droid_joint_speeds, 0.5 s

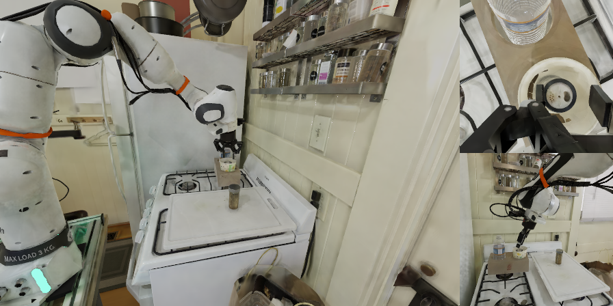R joints 21 16 -8 -112 26 143 124, 654 188 173, 23 28 -93, 76 -65 -1, 46. Camera 262 -551 470, 45 84 -32, 89 -46 5

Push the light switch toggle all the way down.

[-0.02, -0.23, -0.08, -0.12, -0.21, 0.14, -0.17, 0.00]
